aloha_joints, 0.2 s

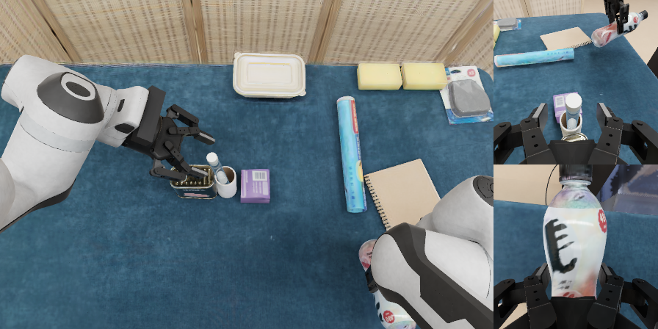R joints 10 -4 -13 -153 3 132 118, 337 -256 109, -29 7 -95, -19 97 13, 58. L joints -4 10 11 -128 -60 112 91, 510 136 204, -1 -79 -61, -100 2 -1, 60. Camera 253 21 862, 36 4 -93, 15 -99 1
[-0.075, 0.181, 0.196, -2.242, -1.056, 1.951, 1.585, 0.70, 0.178, -0.072, -0.226, -2.675, 0.049, 2.307, 2.061, 0.68]

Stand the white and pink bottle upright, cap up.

[-0.032, 0.109, 0.238, -2.199, -0.960, 1.852, 1.518, 0.71, 0.196, 0.111, -0.182, -2.453, -0.155, 2.003, 2.143, 0.21]
